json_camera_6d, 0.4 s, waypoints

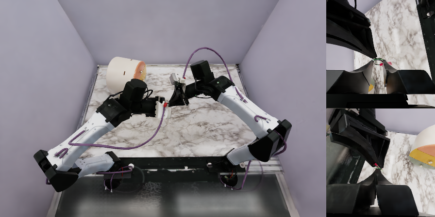R 27 -21 654, -92 35 18, -22 -84 49, 2. L 3 -3 654, 84 6 54, -8 100 1, 30. Camera 852, 0 -49 -87
{"right": {"position": [0.027, -0.021, 0.654], "rotation": [-0.322, -0.415, -0.851, -0.225, -0.840, 0.494], "gripper": 0.002}, "left": {"position": [0.003, -0.003, 0.654], "rotation": [0.536, 0.053, -0.842, -0.076, 0.997, 0.015], "gripper": 0.030}}

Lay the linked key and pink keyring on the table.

{"right": {"position": [0.027, -0.020, 0.653], "rotation": [-0.314, -0.419, -0.852, -0.222, -0.840, 0.495], "gripper": 0.000}, "left": {"position": [0.005, -0.008, 0.655], "rotation": [0.499, -0.341, -0.797, 0.128, 0.938, -0.321], "gripper": 0.015}}
